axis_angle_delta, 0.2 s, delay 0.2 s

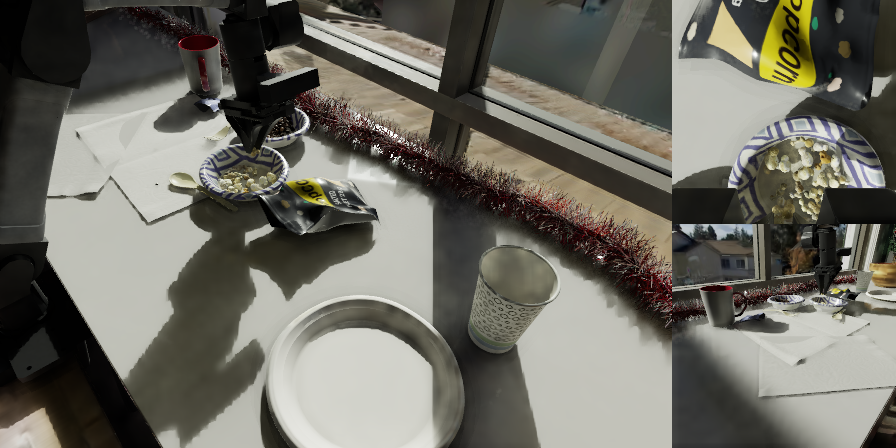R 394 18 69, -1 -25 -97, -100 -9 3, 15. Camera 58 -543 476, 51 53 -67, 74 -67 3

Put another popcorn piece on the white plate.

position: 0.5 0.5 0.5; rotation: 0.08 -0.97 -0.21 1.4; gripper: 1.4
